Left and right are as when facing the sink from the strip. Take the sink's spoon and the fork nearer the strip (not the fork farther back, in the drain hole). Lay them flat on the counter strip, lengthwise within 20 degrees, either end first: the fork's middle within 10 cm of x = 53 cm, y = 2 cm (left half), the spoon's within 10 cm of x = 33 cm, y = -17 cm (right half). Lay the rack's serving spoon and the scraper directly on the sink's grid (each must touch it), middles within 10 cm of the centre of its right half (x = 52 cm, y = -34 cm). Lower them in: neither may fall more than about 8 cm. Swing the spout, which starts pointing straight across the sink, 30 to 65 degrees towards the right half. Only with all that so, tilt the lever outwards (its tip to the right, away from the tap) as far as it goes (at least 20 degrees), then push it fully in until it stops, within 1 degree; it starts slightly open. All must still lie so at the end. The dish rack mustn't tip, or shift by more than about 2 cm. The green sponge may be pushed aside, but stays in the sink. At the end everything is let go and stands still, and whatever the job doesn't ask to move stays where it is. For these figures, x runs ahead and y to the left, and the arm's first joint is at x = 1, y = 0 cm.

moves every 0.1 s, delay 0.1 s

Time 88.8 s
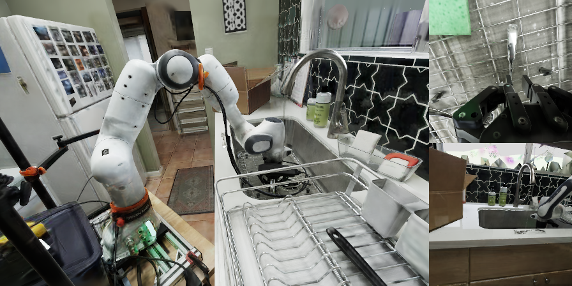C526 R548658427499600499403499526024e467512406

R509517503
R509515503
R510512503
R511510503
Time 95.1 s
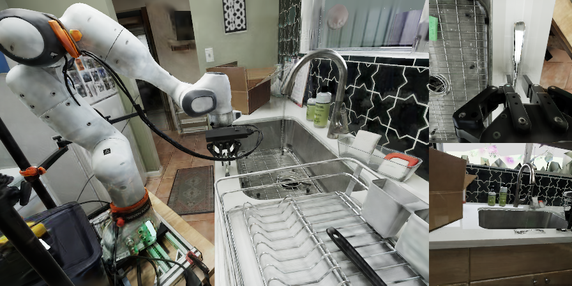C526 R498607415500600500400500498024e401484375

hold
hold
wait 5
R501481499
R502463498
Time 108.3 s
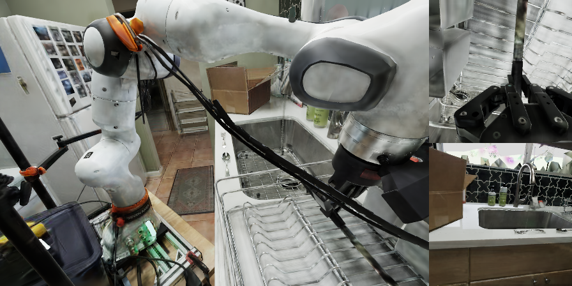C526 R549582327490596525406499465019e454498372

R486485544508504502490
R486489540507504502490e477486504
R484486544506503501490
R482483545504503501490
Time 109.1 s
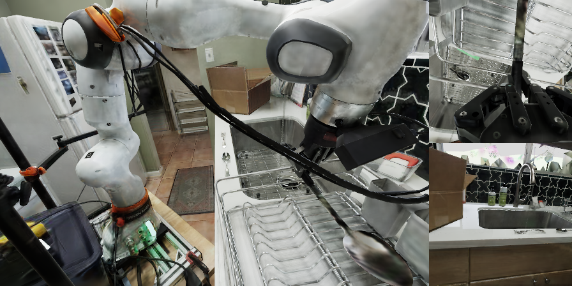C526 R543573352489594532406500466019e442491375

R492481533500504500490
R493481533500504500490
R495481534500505499490
R496479538499505499490
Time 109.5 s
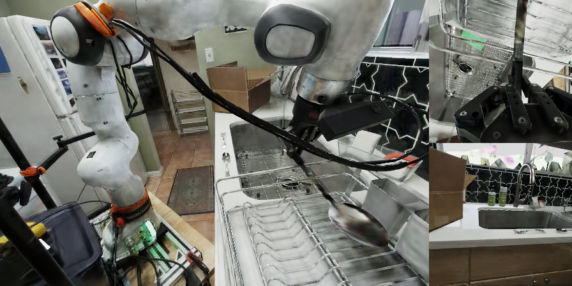C526 R543567363490594532406501467019e436488377

R497483531499505499490
R497482533499505499490
R497483534499505499490
R498481538498505499490
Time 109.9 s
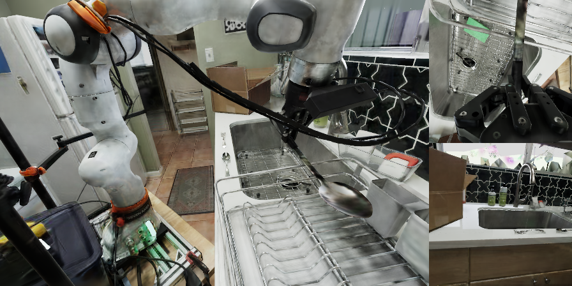C526 R543561373492594532405502469019e432487379

R498485530498505499490
R498486533498505499490
R498487535498506498490
R499486540498506498490
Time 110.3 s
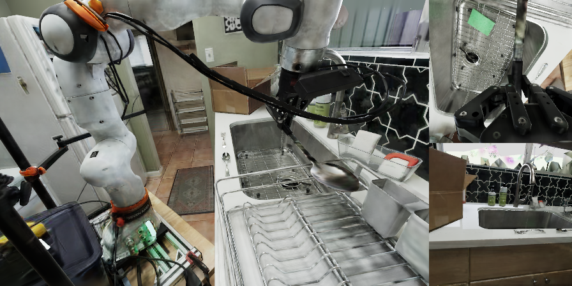C526 R543557383494595530405503470019e429486380

R498489532498505499490
R498492533497506499490
R498495535496506498490
R498496540495507498490
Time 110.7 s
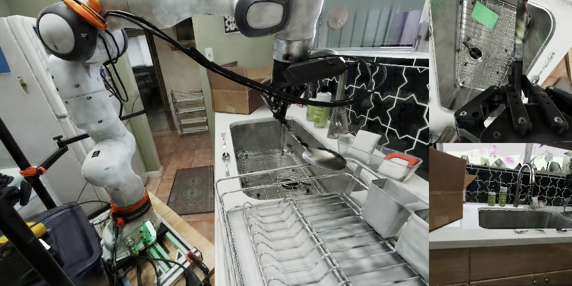C526 R543553394497596527404504473019e425485381

R498497533496506498490
R497502534495506498490
R497507534494507497490
R497511539493508497490
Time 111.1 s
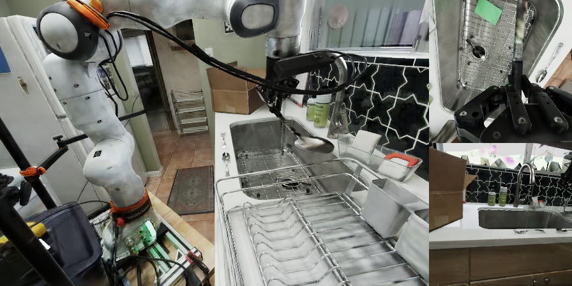C526 R543553406500598522403506475019e423485383

R497510531494507497490
R496515530494507497490
R496521528493507497490
R496526530491508497490
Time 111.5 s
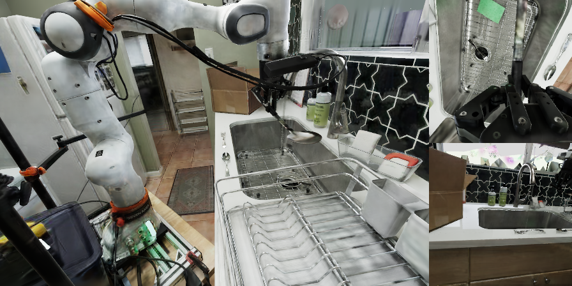C526 R543557417504599515403507479019e422485385

R496522524493507498490
R497526523494507497490
R499531520494508497490
R500537521493508497490
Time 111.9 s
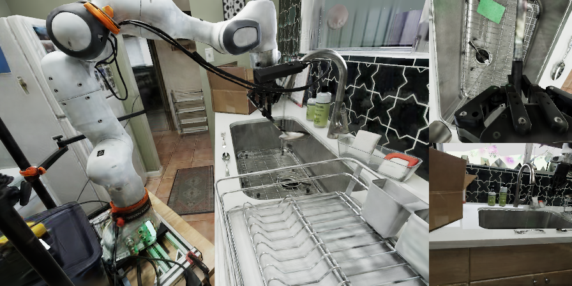C526 R541566426508599506402509483019e422485387

R500532517494507498490
R501535516495507498490
R503538515495508498490
R504544515495509497490
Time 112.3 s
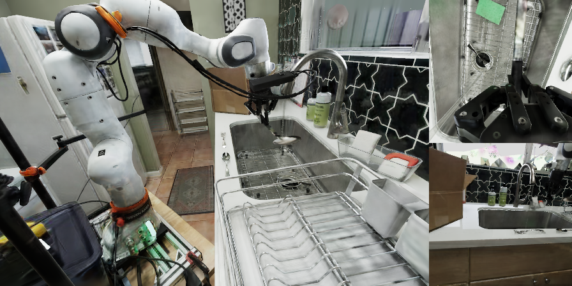C526 R540575432511599499402511486019e424485389

R503536512496507498490
R504539511496507498490
R505541509497508499490
R506546508497509498490
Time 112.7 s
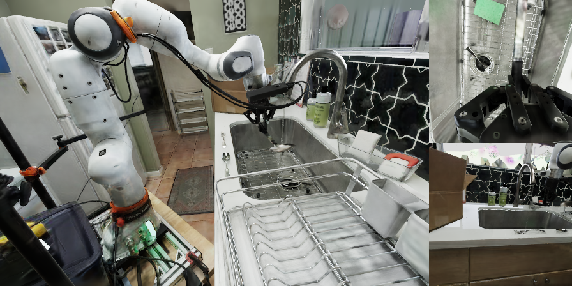C526 R540587436513599494401513490019e428486391

R506538506498507499490
R507541505498507499490
R508542505499507500490
R509547504499508500490
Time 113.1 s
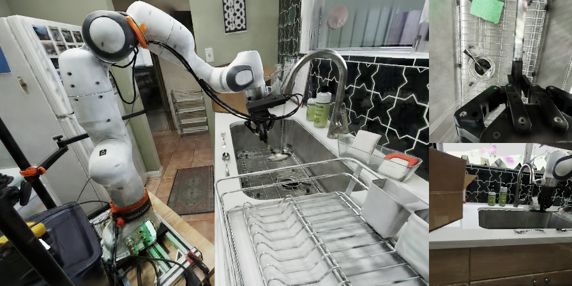C526 R541598437514599492401513494019e434488394

R508539503499507500490
R510541502499507500490
R512543501500507500490
R514547501500508501490
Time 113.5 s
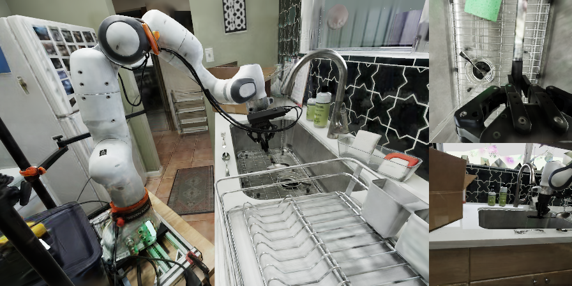C526 R543610439513599491401513498019e440491396

R512539500500507501490
R515541498500507501490
R519542497500507501490
R522546496500508501490
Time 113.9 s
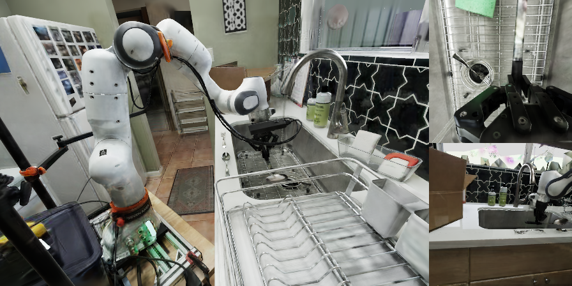C526 R544620439511599492401511501019e446494399

R520538497500507501490
R521540497500507502490
R521542497501508503490
R523547496501509503490
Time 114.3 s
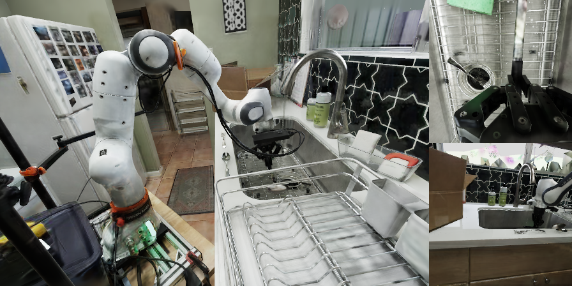C526 R548632438509599492401509506019e455500401

R520540497502508503490
R519543497503509504490
R518543497503510505490
R517543498504510505490
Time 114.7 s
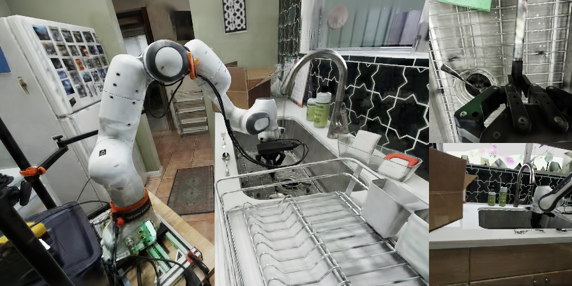C526 R551644437504600493401505512019e463507403

R516537498503509505490
R513534499503507504490
R511529500502505503490
R508525501502504502490
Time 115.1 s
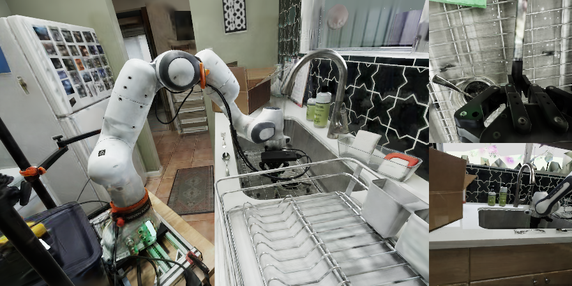C526 R553652437501600494401502517019e468512404

R507522502502504502490
R506519501502504502490
R506514501502503501490
R506513500502503501490
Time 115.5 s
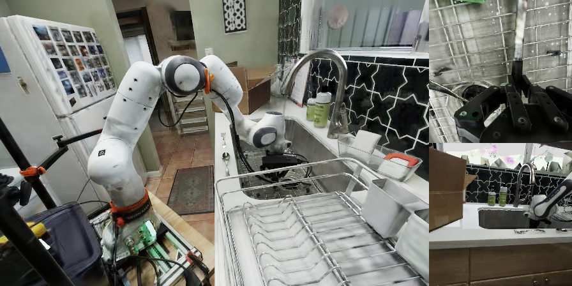C526 R553656437500600495402501518019e470515405

R505513500501503501490
R505514500
R505515500
R505513500
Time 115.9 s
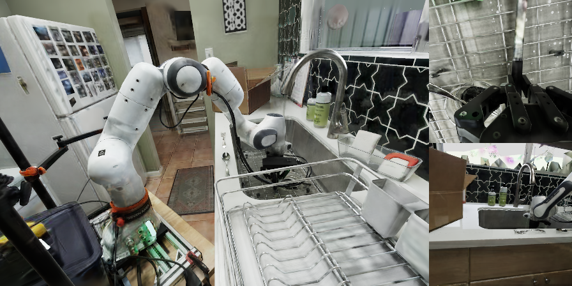C526 R553658437500600495402500518019e471517405

R505511500
R504508499501502500520
R504507499501502500520
R504506499501502501520
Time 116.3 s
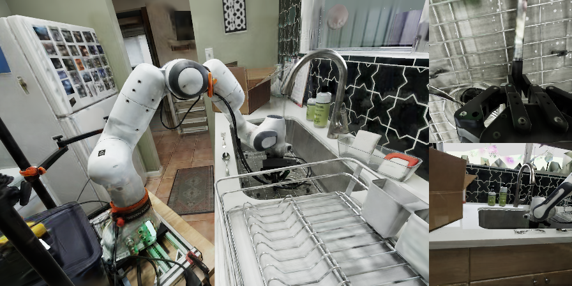C526 R554659437500600496402501518031e472518405

R503506499501502501513
R503506498
R502506498
R501504498
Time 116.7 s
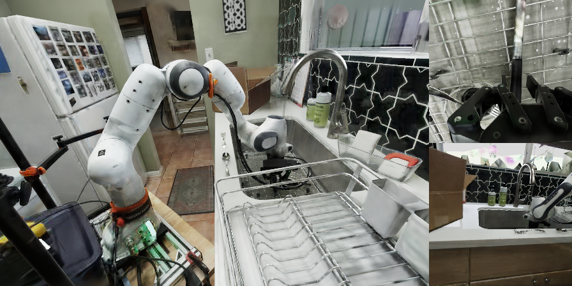C526 R554661437499600497402500520039e473519405

R501502499
hold
hold
R499498499
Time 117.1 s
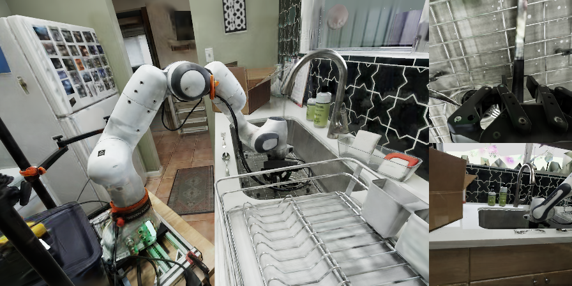C526 R555661437499600497402500520039e473519405

R499499499
R499499499
R499499499
R499499499
R498499499
R498499500
R498499500
R498499500
R498499500
R498499500
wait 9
R499483500500502500500
R499467500501504500500
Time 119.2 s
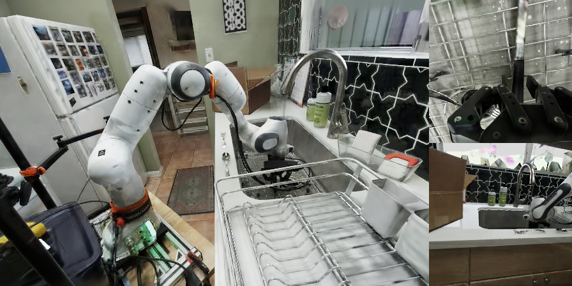C526 R555660437499600497402499520039e472517405

R500461499502511499500
R500462497504518498500
R501466494505523498500
R502471491505526498500
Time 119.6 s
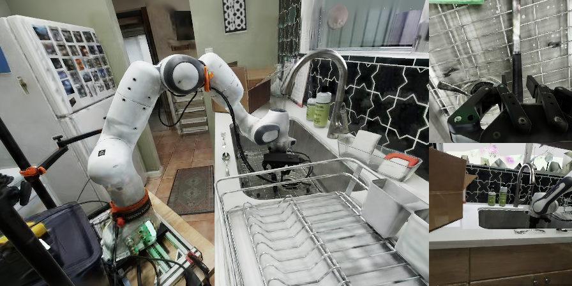C526 R556649437500600501405500532039e469513404

R506471488506527498500
R510469485506528498500
R516464481506528498510
R519461478506528499510
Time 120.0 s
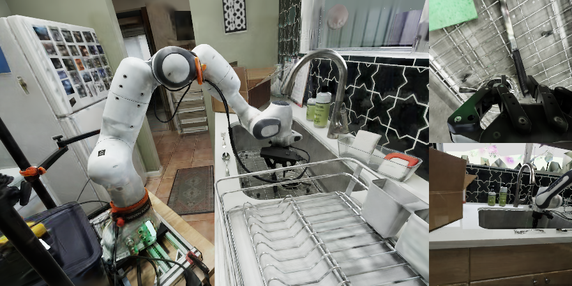C526 R560640434503600507417499556042e464508401

R523457474506528499508
R527455473507529499500
R531455472507529499500
R533455472507528499500
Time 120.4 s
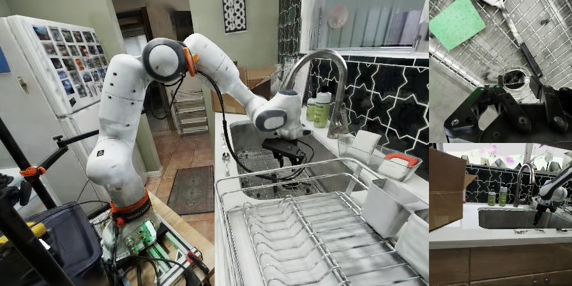C526 R567626426507599512435496576050e461504397

R534457472506528499500
R534458473506528499500
R534460474507528499500
R534462474507528499500
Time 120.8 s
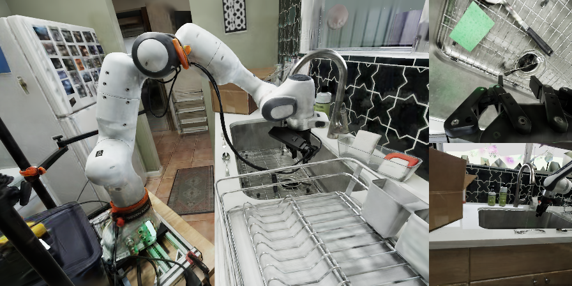C526 R576612417513598516457491590050e459501394

R534464474507528500500
R535465473507528500500
R536465473507528500500
R537466473507528499500
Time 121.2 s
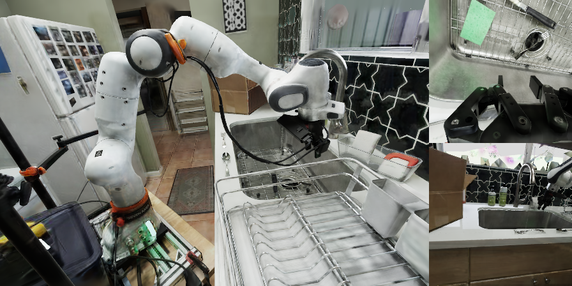C526 R584600410520596519483484597050e458500392

R537468473507528499500
R538470473507528500500
R539474473507528500500
R542478472507528500500
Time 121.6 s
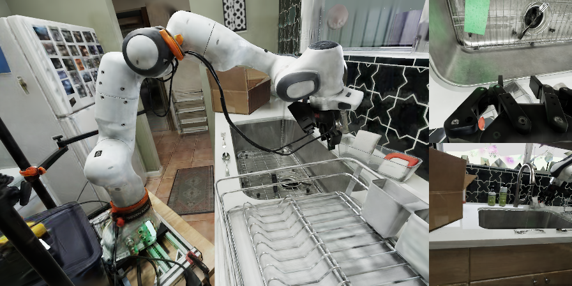C526 R593586401527594521511475596050e459501390

R545485472507528500500
R547490473506528500500
R549496473506529500500
R550499474507529499500
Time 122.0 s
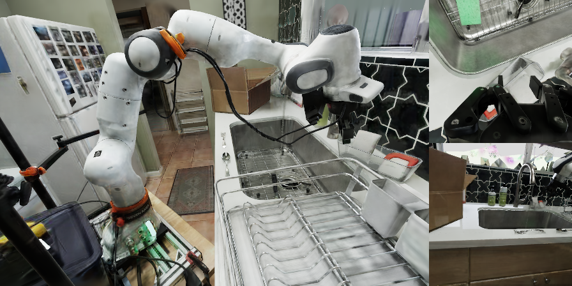C526 R602580395533592520533469589050e462503390

R551504475507528499500
R551506474507528499500
R552510474506528499500
R553512474506529499500
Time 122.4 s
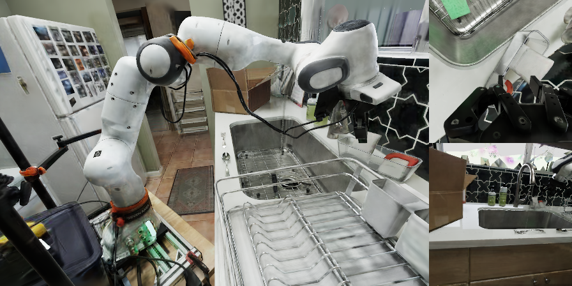C526 R612579388539590517555462575050e468509390

R552515476506527499500
R548516479506524498500
R543516481505521499500
R533514486503515499500
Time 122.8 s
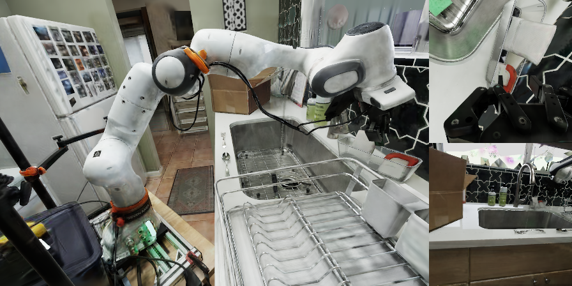C526 R623581383544589513571457556050e476518389

R529513487502513499500
R525512488502511499500
R523512488502511500500
R522512488502510500500
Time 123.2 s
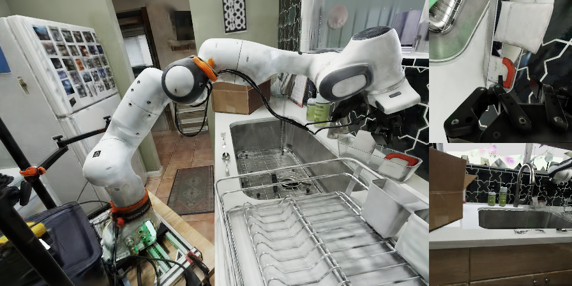C526 R628582382546588511575455549050e479523389

R521512488502510500500
R520512488502509499500
R519513488502509499500
R518513489502508499500
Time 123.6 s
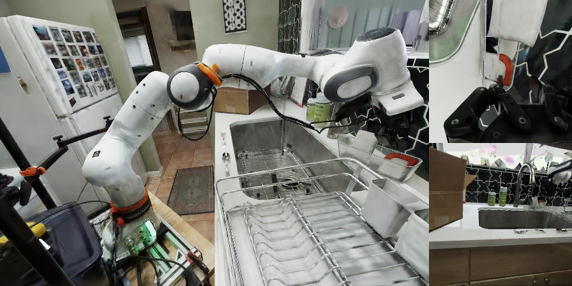C526 R631583381547588510578454543050e482527388

R515511490501507500500
R513510491501505500500
R511509491500504500500
R509509491500504500500
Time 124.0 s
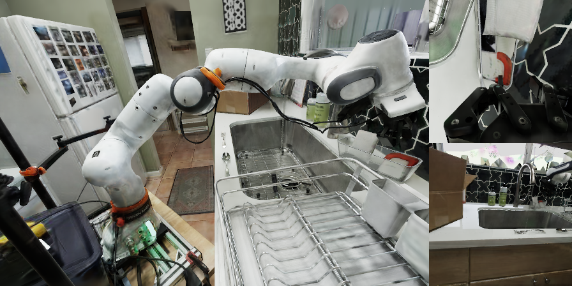C526 R632583380547588509578454542050e483529388

R508509492500504500500
R508510492500504500500
R508508493
R507503496
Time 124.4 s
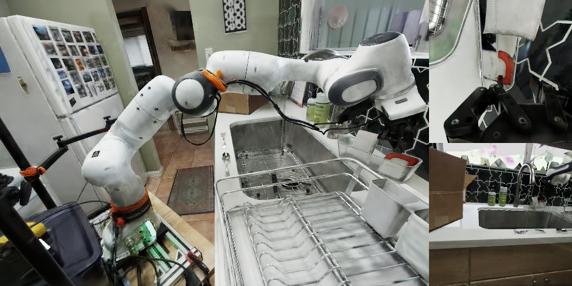C526 R633586378546588508580454539050e484531387

R505497499
R503493501
R501493501
R499496500
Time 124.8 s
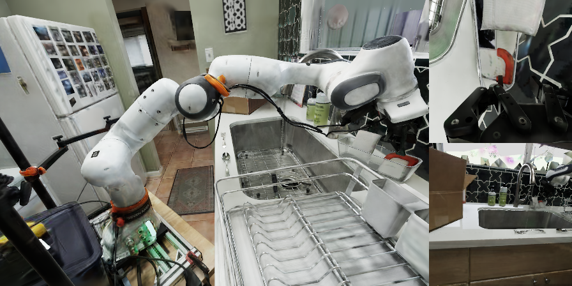C526 R635586378548587508580453538050e485534387

R498499499
R497501498
R498501499
R498501499
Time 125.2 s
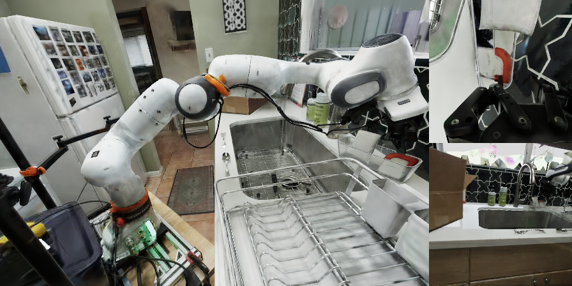C526 R635585378548588507580453539050e485534387

R498501500
hold
hold
hold
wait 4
